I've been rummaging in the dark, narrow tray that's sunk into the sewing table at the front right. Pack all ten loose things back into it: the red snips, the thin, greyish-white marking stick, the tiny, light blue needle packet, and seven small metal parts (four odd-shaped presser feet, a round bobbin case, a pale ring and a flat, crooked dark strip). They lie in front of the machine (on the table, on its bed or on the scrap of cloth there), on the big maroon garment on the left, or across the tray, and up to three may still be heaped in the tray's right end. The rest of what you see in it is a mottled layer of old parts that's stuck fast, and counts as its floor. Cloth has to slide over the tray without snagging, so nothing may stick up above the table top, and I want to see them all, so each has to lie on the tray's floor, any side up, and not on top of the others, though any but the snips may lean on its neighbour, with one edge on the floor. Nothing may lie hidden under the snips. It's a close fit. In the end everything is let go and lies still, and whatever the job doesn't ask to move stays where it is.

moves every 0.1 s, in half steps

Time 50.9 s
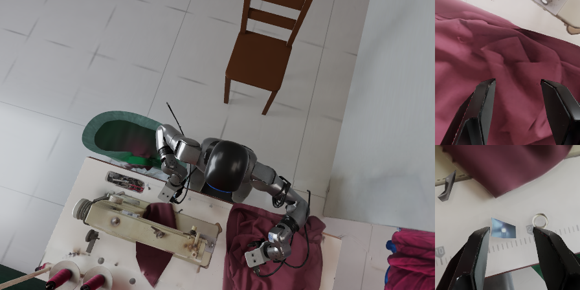C577 R454794262474587457414500551037e448758320 L532772205449585486470497595040e576747245

R518498497
R512498499
R512498499
R512498499
R512498499
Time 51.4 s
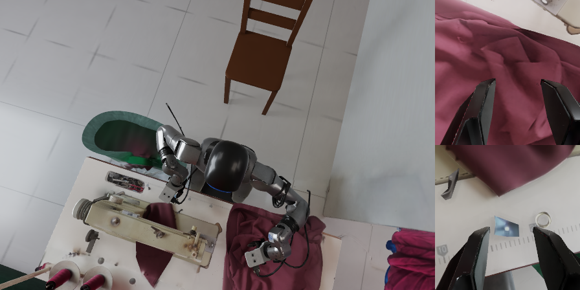C577 R455794261474587458414499551037e449759320 L532772205449585486470497595040e576747245

R510498499
R506498500
hold
hold
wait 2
R498514499499502498500
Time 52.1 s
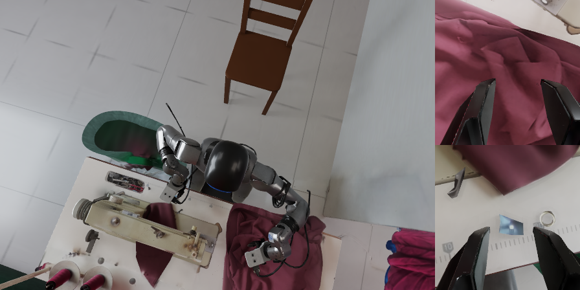C577 R456793261476587456413501550037e449759320 L532772205449585486470497595040e576747245

R495530497
R491538498
R492536500
R496522499
R496512501
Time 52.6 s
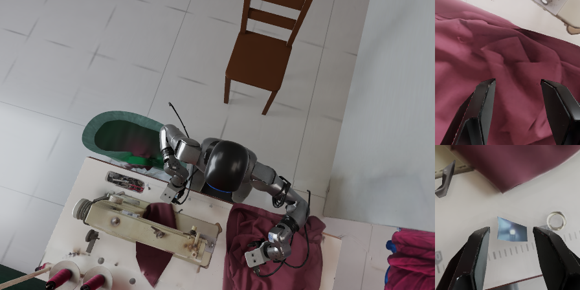C577 R455799261476587456414502551037e452760321 L532772205449585486470497595040e576747245

R498504501500500500463
R498504501500500500463
R498502501500502500477
R498502501502502499477
R499502502502500499477
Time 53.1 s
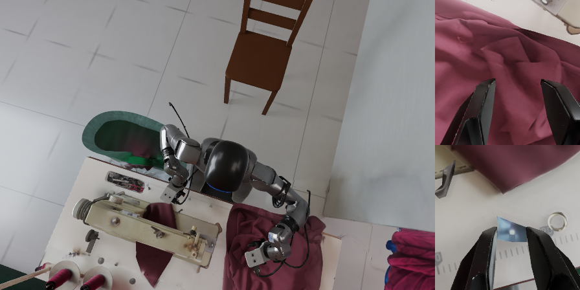C577 R455799261476587456414502551025e451759321 L532772205449585486470497595040e576747245

R493478504
R485452506
R449448516500490494490
R420462524501484487490
R395478531503482487490
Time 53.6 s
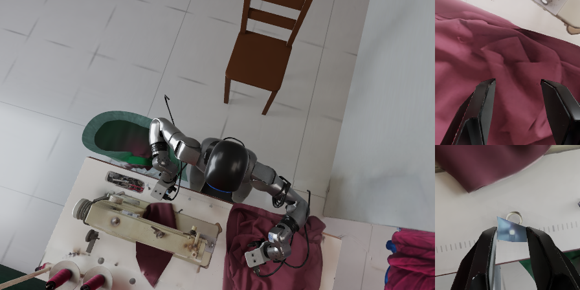C577 R445794266483590460411503545025e444748325 L532772205449585486470497595040e576747245

R388482523498482486490
R384486524499484490490
R381488527502484493490
R382492531505484495490
R379496536505484495490
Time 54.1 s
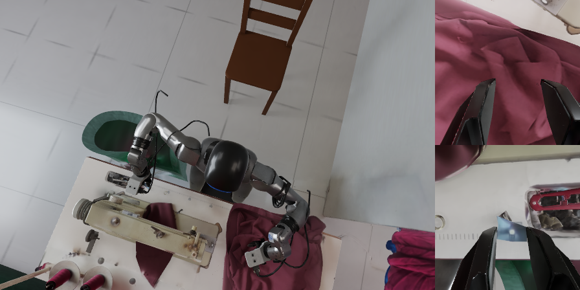C577 R423793273500592461406513532025e440736324 L532772205449585486470497595040e576747245

R385506536505486495490
R396518535505486495490
R420520526503490497490
R439520527506492498490
R466512520
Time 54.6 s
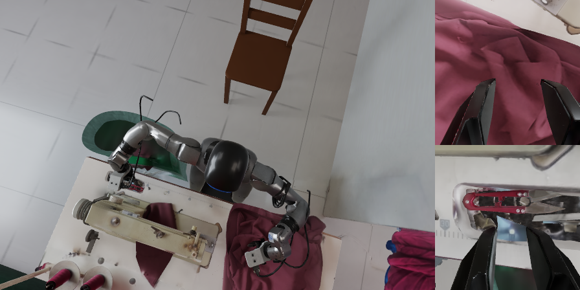C577 R406796278508592463404518523025e435734316 L532772205449585486470497595040e576747245

R478502512
R489496505
R489492497
R489492497
R489490497
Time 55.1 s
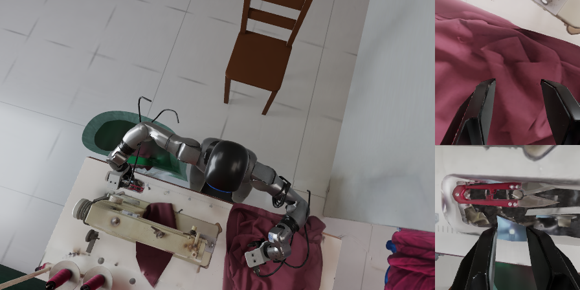C577 R406797280509593464404518523025e434734315 L532772205449585486470497595040e576747245

R491492496
R493494496
R495496495
R497496497
hold
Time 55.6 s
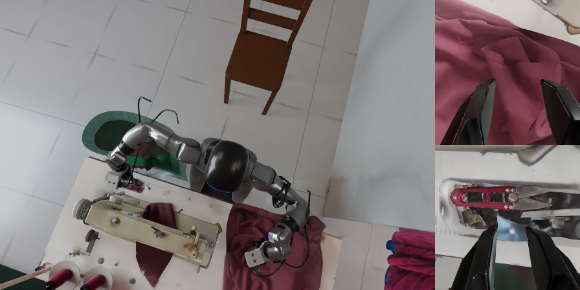C577 R404796279507593464404517523025e434734315 L532772205449585486470497595040e576747245

hold
hold
hold
R502514501498498501508
R502524501499496502500
R502534501
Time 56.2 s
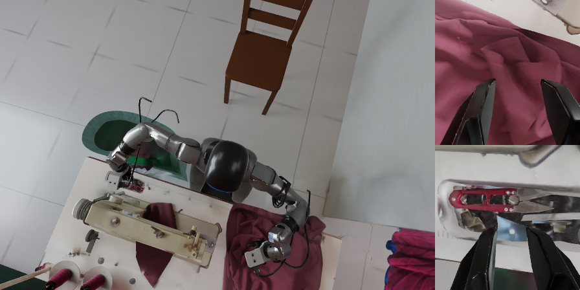C577 R404798279507592463404516522025e434735315 L532772205449585486470497595040e576747245

R501536502
R501526504
R502516506
R502508506502500499514
R501506504
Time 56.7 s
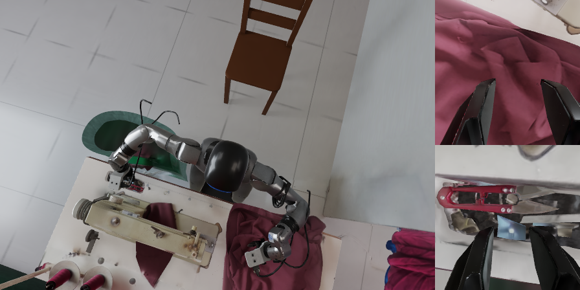C577 R404802279507593463404515521034e434738315 L532772205449585486470497595040e576747245

R502504501500500500496
R504504501499500498491
R502504499500500500495
hold
hold
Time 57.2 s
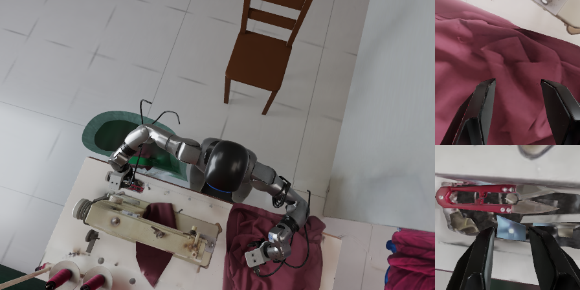C577 R404802279507593463404515521029e434738315 L532772205449585486470497595040e576747245

hold
R502472501
R502442501
R533438483493484504500
R561448458482470511500
R591466439474454518495
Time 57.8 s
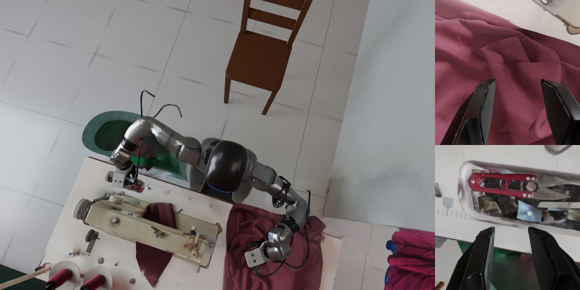C577 R411795281507593464402512512028e436731320 L532772205449585486470497595040e576747245

R602476428466446520495
R588484436470450519500
R568490454475460515500
R538494473486478510500
R518498489493490504500
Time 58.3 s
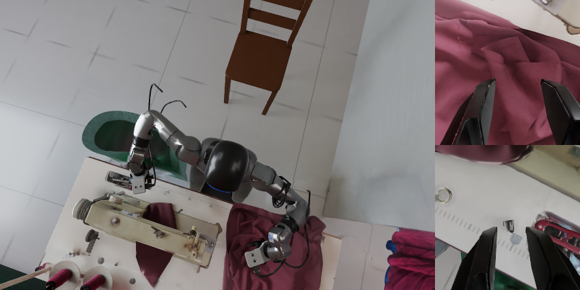C577 R426793271511587451402503483025e440731326 L532772205449585486470497595040e576747245

R506500498
hold
hold
hold
hold
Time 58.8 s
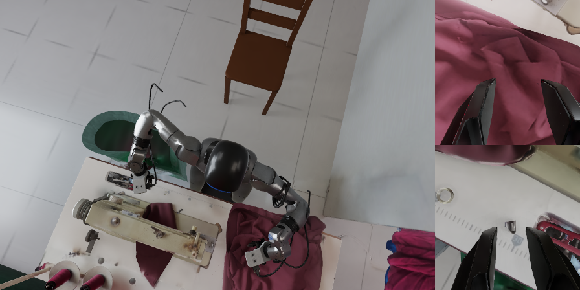C577 R426794271511587451402502482025e440731326 L532772205449585486470497595040e576747245

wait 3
R501512496
R500526494501502502500
R501536498
R499538504
R499526504
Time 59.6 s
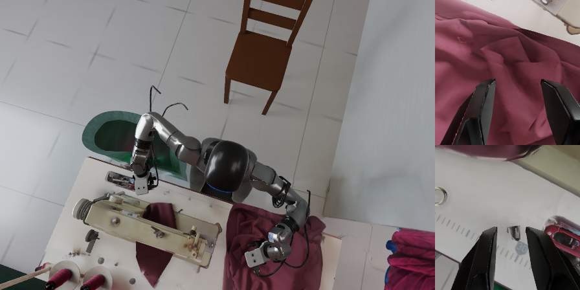C577 R427799270510586451402502482025e440734325 L532772205449585486470497595040e576747245

R499514502
R499504502502500499476
R498502501500500500476
R499502502500500500490
R499502502500500500491
